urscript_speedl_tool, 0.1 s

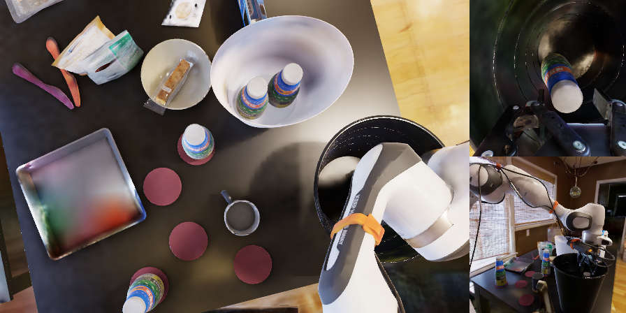R 349 936 25, -2 100 -2, -94 -1 33, 63. Camera 1153, 3 100 8, 100 -3 0

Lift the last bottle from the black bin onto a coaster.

speedl(in_tool([0.000, 0.000, 0.000, 0.00, 0.00, 0.00]), a=5)
rq_move(65)
